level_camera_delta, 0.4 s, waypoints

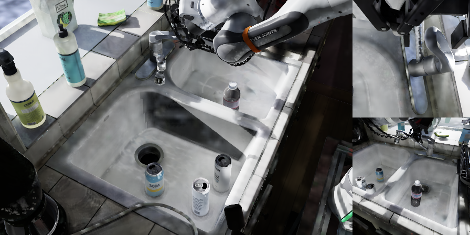R 3 685 961, -47 77 44, -55 -64 53, 60. Camera 847, 0 75 66, 100 0 0

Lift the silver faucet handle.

R473465526500500500499
